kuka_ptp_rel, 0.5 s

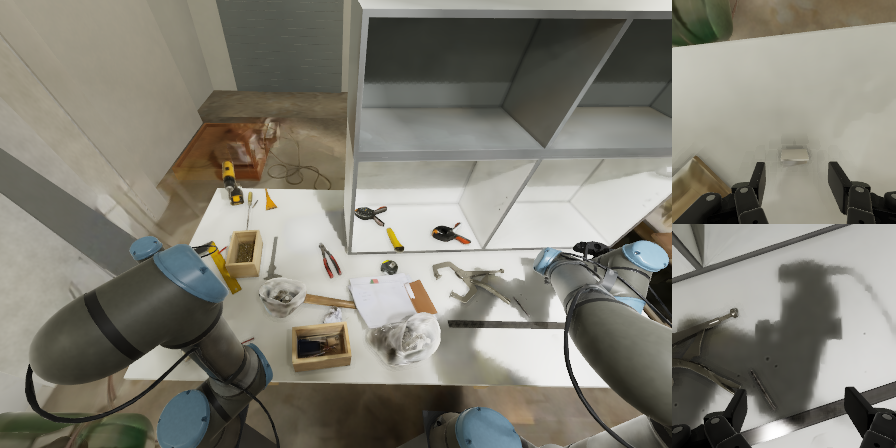R joints -123 -99 -111 -43 97 -18, 432 -748 160, 33 -8 -94, -24 -97 0, 87. L joints -42 -93 -131 -48 90 -39, 368 547 49, 0 0 -100, 100 -6 0, 60. Camera -88 1 966, 69 2 -73, 4 -100 1

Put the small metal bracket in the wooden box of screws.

R: GRIP(87.2)
L: PTP_REL {A1 0.12, A2 -3.42, A3 -1.63, A4 4.88, A5 -0.10, A6 -0.08}
L: GRIP(59.8)
